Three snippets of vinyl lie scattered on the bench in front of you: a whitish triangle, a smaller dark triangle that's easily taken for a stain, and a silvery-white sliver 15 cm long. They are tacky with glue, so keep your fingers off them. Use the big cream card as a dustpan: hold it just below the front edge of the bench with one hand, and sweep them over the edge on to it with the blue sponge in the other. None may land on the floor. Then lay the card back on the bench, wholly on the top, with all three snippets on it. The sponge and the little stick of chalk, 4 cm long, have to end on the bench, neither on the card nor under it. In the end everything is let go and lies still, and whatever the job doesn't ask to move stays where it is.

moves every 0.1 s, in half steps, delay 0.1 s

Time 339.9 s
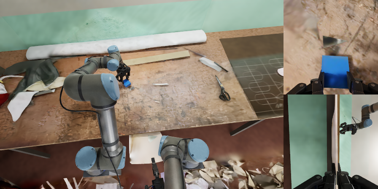C559 R513765286479498598500400498004 L462752431519596478425500434044

L549500451500520500490
L553498441500534500490
L554498435500542500490
L549498426501542502490
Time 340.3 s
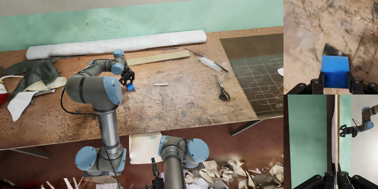C559 R513765286479498598500400498004 L470753421516595475416500446044

L545498424501538502490
L539498419502532499490
L535498419502530499490
L530498416500526500490
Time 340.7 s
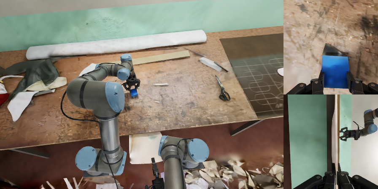C559 R513765286479498598500400498004 L478753407510595472406500467044

L527498415501522502490
L521498414500518500490
L517498412502516499490
L514498412500514500490
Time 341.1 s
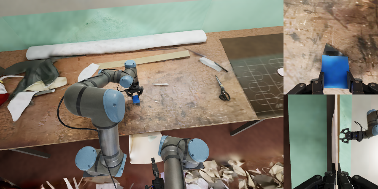C559 R513765286479498598500400498004 L483753391506595471402500480044

L512498412500512500490
L510498413500508500490
L509498411502506499490
L509498408
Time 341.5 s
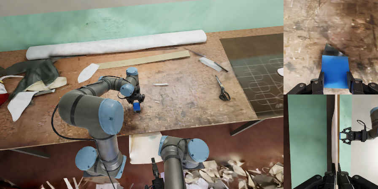C559 R513765286479498598500400498004 L485753375504595470401500487044

L507498405501502502490
L506498394
L505498386
L505498376502496499490
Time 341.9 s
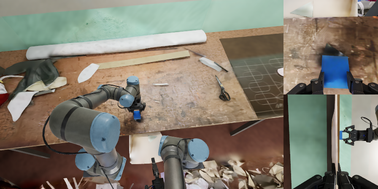C559 R513765286479498598500400498004 L486753357503596471401500488044

L506500371502492499490
L507498368500486500490
L508496370500484500490
L508494420500488500490
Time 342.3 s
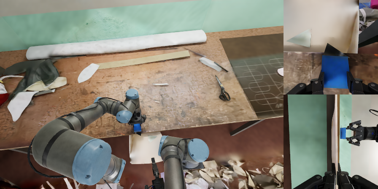C559 R513765286479498598500400498004 L487753333505596471402500483044

L504498465
hold
hold
hold
